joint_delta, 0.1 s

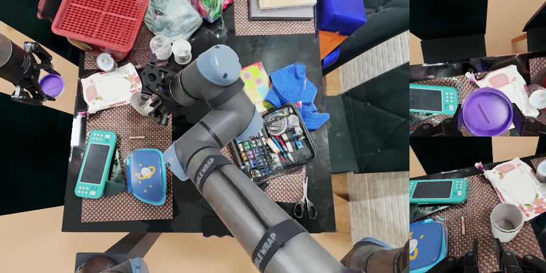R joints -49 -117 -103 -26 119 -35, 515 138 128, -5 60 -80, 99 -9 -13, 26. L joints -68 -100 -98 -72 90 -63, 558 390 200, 0 0 -100, 100 -9 0, 67. Camera 330 -17 755, 17 0 -99, 0 -100 0

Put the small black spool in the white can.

R611601335542353693499 L500500500500500500460
